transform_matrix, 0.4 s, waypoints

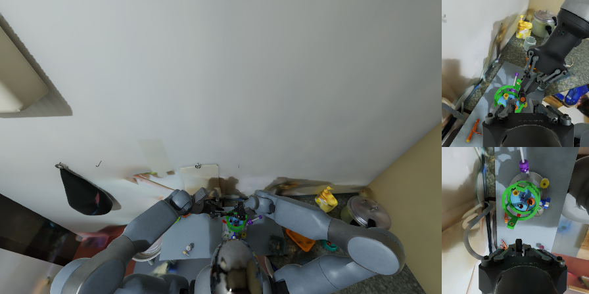R 343 -39 381, 22 40 -89, -97 -4 -25, 14. L 337 7 427, 13 -64 -76, -93 -35 14, 29. Camera -41 38 1313, 70 -3 -72, -5 -100 -1
right matrix: 0.132 -0.967 0.219 0.343 -0.917 -0.035 0.398 -0.039 -0.377 -0.253 -0.891 0.381; gripper: 0.014
left matrix: 0.352 -0.927 0.130 0.337 -0.685 -0.350 -0.639 0.007 0.638 0.136 -0.758 0.427; gripper: 0.029

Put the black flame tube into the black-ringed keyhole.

right matrix: 0.132 -0.967 0.219 0.343 -0.917 -0.035 0.398 -0.039 -0.377 -0.254 -0.891 0.380; gripper: 0.000
left matrix: 0.356 -0.927 0.122 0.336 -0.687 -0.348 -0.638 -0.003 0.634 0.143 -0.760 0.413; gripper: 0.030
